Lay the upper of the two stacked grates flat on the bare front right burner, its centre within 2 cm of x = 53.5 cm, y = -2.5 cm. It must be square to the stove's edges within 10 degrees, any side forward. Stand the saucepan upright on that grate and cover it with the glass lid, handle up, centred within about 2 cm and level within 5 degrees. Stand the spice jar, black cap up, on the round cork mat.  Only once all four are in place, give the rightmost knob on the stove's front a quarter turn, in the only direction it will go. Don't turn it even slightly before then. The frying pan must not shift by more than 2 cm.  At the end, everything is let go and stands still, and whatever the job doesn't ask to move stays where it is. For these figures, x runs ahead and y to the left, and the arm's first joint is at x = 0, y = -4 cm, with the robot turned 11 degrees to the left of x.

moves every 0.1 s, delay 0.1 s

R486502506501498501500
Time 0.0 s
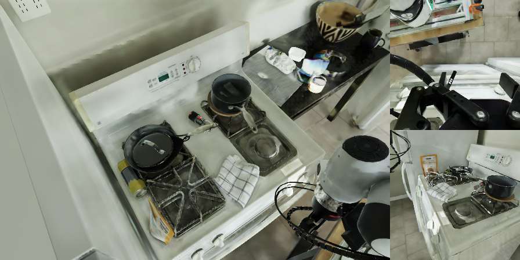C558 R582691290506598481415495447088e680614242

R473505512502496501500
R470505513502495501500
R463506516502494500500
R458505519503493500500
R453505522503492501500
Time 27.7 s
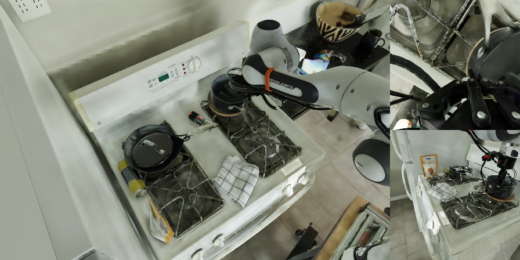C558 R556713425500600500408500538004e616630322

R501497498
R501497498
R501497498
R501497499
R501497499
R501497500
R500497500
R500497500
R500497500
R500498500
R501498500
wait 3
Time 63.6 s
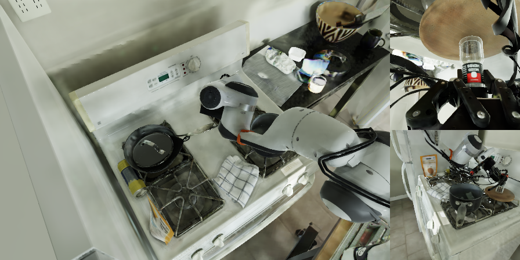C558 R537711438529566569408499540039e594636307

R503502497
R502502498
R501502498
R501502498
R501501498
R500499500
R499497501
R499497501499500499526
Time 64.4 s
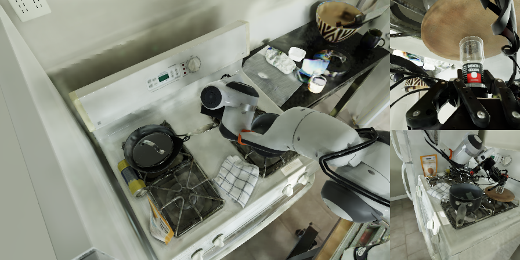C558 R537712437529566569408499540039e595636307

R499497501499500499526
R499497501499500499526
R498495502499500499519
R496492503500500500509
R495492503
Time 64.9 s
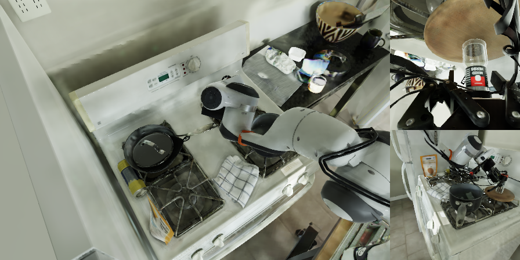C558 R538713437530567568408501540065e595636307

R495493504
R496495503
R497498503
R499500502
R499502501
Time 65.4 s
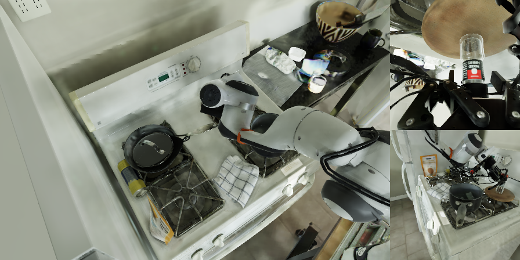C558 R537710438530567568408500540065e595636307

R499503501
R499503501
R499502501
R500502501
R500502501
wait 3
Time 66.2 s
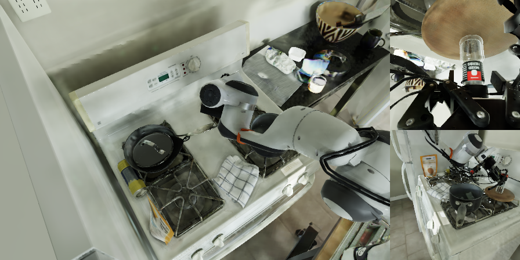C558 R537711437530567568408501540065e595636307

hold
R499499501
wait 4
R497486491
R494474482
R489461470499499500500
R486453459
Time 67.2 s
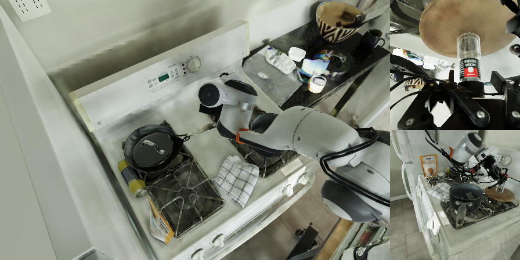C558 R535707436530566569408500540065e595635306

R482458454497494499500
R479468453495490498500
R480480456494488497500
R480491456492485497495
R478496456492483497495
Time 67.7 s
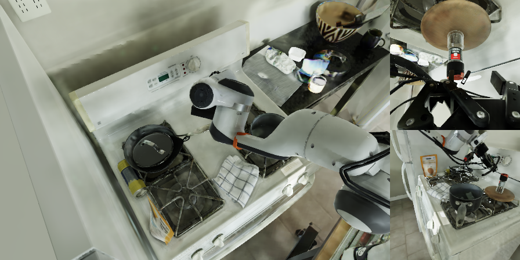C558 R524695423523568569405502530063e597630300

R479498459492483497500
R475498458492482498500
R472498457492481499500
R474499460492481499500
R473499459492481499495
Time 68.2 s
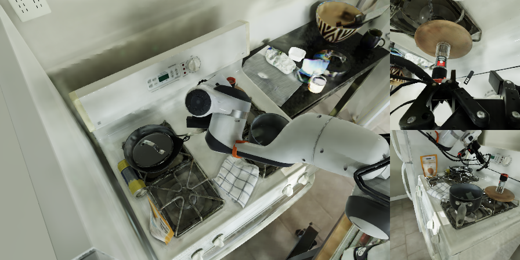C558 R512694412513573567401508511059e599627297

R472498458492480499495
R474498460492481500500
R473498459492481500500
R472498459492480499500
R474498462493481499500
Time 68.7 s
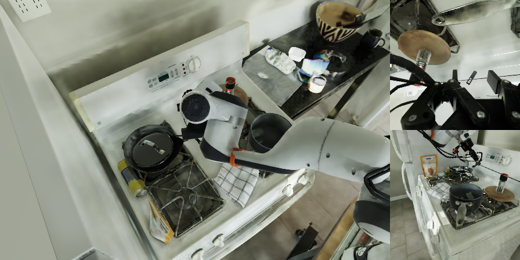C558 R500694399501578562401510489054e599625295

R472498463492480499494
R470498464492479499494
R474497471493482500500
R472497472493481500500
R468498471493479500500
